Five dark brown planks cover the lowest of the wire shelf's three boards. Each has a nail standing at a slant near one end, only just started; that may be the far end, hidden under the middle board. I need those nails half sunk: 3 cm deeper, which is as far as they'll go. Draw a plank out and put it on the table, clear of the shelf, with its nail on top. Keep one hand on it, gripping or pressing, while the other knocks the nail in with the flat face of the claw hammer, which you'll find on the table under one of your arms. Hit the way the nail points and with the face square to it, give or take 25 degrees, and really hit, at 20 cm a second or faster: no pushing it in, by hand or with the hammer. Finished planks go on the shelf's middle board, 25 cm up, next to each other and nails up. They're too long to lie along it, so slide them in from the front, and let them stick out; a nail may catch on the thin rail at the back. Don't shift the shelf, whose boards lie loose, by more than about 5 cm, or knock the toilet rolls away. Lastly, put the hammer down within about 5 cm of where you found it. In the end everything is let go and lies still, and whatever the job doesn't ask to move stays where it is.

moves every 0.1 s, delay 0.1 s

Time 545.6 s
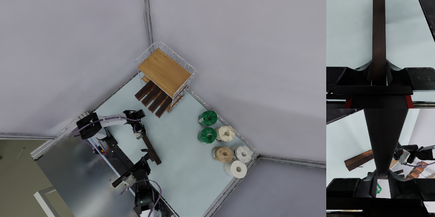C575 R465734233465576554459435564029 L462772273544555429414501448034

R500491500503500501490 L493505488495503502490
R500492500503500501490 L493505488495503502490
R500495500 L493505488495503502490
R500497501 L493505488495503502490
L493505488496503502490
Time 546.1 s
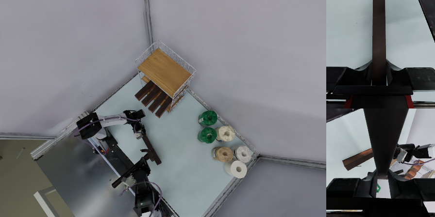C575 R465732233464574557460433562029 L462772273544555429414501448034

L493505488496503502490
L493505488496503502490
R492506516 L495505493498501502490
R484511532 L497505498500500502490
R479514541 L497506498
R478511544 L497506498
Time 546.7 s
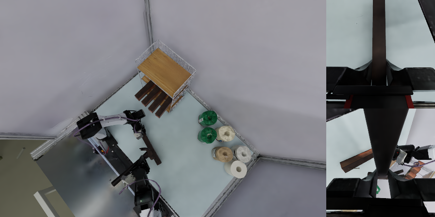C575 R463735237463575555459434563029 L462772272544555429414501448034

R487496534504501500490 L496506498
R494482526507502500490 L496506498
R522514488508502500490 L496506498
R547554453506502499490 L496505498
R531536466503501499490 L496506498
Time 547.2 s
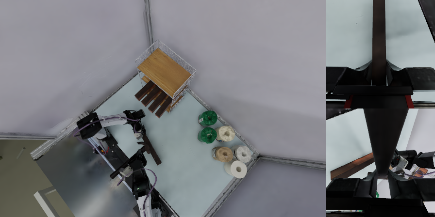C575 R460742242461573556460432561029 L462772272544555429414501448034

R505499498498501497490 L496505498
R476460535 L496506500
R470452543 L494506500
R483462528 L495506500
R498480511499503498490 L495506500
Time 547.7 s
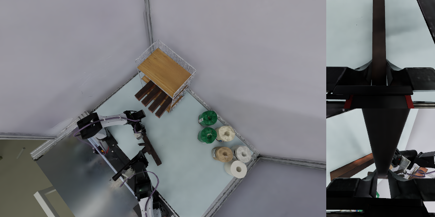C575 R459740244460572557459431559029 L463772272544554428414501449034

R530536469496504497490 L495506500
R554580435494504496490 L495505500
R536554455495503497490 L495506500
R506504495496502497490 L495506500
R476458535 L494505502
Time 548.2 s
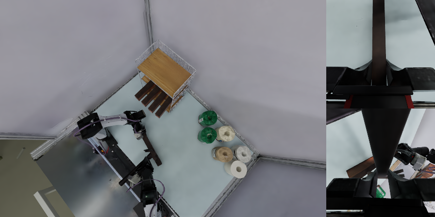C575 R468751233463573558460431561029 L463771271544553427414501449034

R470452542 L493506502501500503490
R483462528 L493506502501500503490
R497480512499503498490 L493506502501500503490
R529536470496503497490 L493506502501500503490
R555581436494503496490 L493506502501500503490
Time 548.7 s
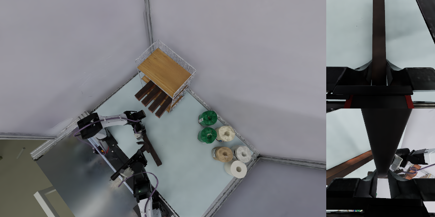C575 R459737245460570560460428557029 L463771271544553427414502449034

R536555456494502497490 L493506502501500503490
R506505495495502496490 L493506502501500503490
R479454526 L492506503502499504490
R480444524 L492506504503499504490
R502450498 L493505504502499503490
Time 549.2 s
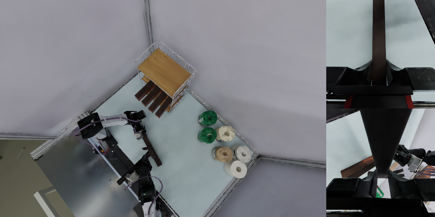C575 R464746237462573557459432560029 L464771271544552427414502449034

R521466476498503498490 L493505503502499503490
R523489470494503497490 L493505503502499503490
R518499475493502497490 L493505503502499503490
R508503488495500497490 L493505503502499503490
R503504495496499497490 L493505503502499503490
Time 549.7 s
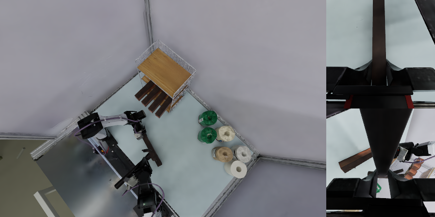C575 R468734233463571559462430560029 L464771271544552427414502449034

R502501498498499498490 L492505503502499503490
R502500499498499498490 L492505503502499504490
L492505503502499504490
L492505503502499503490
R500497502 L493505503502499503490
